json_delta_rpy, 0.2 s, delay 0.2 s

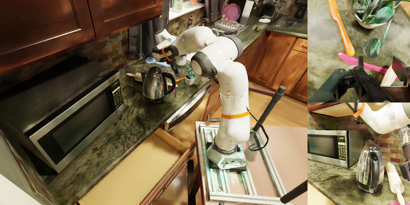R 270 -506 103, -39 -8 -92, -27 96 3, 50. Camera 344 591 843, 6 -72 -69, -100 -9 0

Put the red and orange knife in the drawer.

{"arm": {"position": {"x": -3.3, "y": -6.1, "z": -4.3}, "rotation": {"roll": 0.0, "pitch": 0.3, "yaw": -0.5}}}
